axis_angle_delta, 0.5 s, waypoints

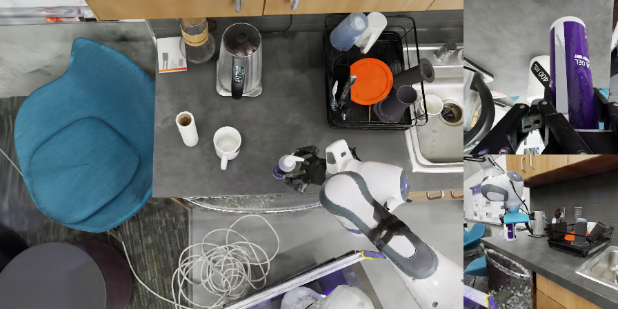R 427 -96 149, 52 50 -69, -71 70 -2, 48. Camera 298 128 1107, 22 -10 -97, -38 -92 0

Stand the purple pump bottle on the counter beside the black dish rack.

position: -4.8 -21.9 -0.2; rotation: 0.00 0.08 -1.00 21.2; gripper: 0.8
